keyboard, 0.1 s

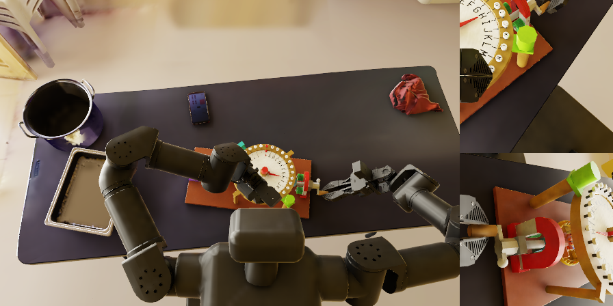R 347 1305 375, -72 69 -6, 13 21 97, 17. L 92 1179 324, 29 96 -2, -72 21 -66, 0. Camera 1351, -2 92 39, 100 2 0

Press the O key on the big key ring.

R> r4 w2 x4
